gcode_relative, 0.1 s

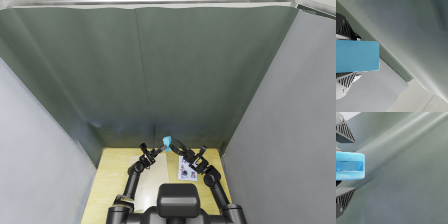R 488 11 293, 53 81 27, 75 -30 -59, 80. L 483 43 267, 17 -77 61, -75 30 59, 54. Camera -64 20 1174, 69 2 -72, 1 -100 -1

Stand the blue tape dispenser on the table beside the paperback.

T1 G91 G1 X1.6 Y2.9 Z0.8 A-0.2 B0.1 C-0.1 S75.9
T2 G91 G1 X0.0 Y0.0 Z0.0 A0.0 B0.0 C0.0 S34.5
